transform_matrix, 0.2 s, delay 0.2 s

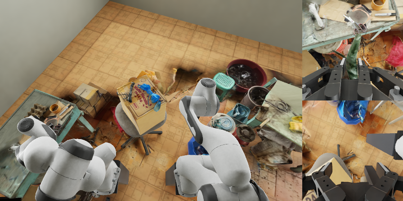R 322 -276 428, -4 -1 -100, -100 -3 4, 85. L 190 655 330, 16 25 -95, 81 -58 -2, 23. Camera -116 -4 1388, 48 -1 -88, 3 -100 2
right matrix: 0.027 -0.999 -0.036 0.322 -1.000 -0.027 -0.013 -0.276 0.012 0.036 -0.999 0.428; gripper: 0.085
left matrix: 0.559 0.814 0.159 0.190 0.774 -0.581 0.252 0.655 0.298 -0.018 -0.954 0.330; gripper: 0.023

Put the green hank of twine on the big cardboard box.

left matrix: 0.645 0.735 0.209 0.242 0.692 -0.678 0.248 0.516 0.324 -0.015 -0.946 0.378; gripper: 0.000
